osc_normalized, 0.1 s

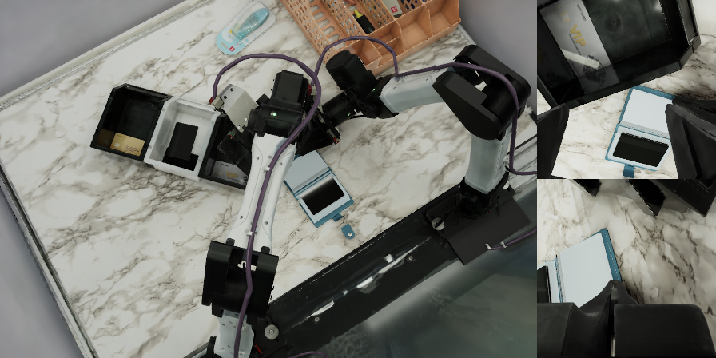R 302 -57 22, 4 93 -35, 84 -23 -50, 0. L 315 44 124, 40 16 -90, 35 -94 -1, 87. Camera 49 195 1062, 22 -14 -97, -53 -85 0

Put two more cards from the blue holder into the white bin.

[0.000, 0.000, 0.000, 0.000, 0.000, 0.000, 1.00, -0.061, -0.047, -0.029, -0.003, -0.007, -0.029, -1.00]
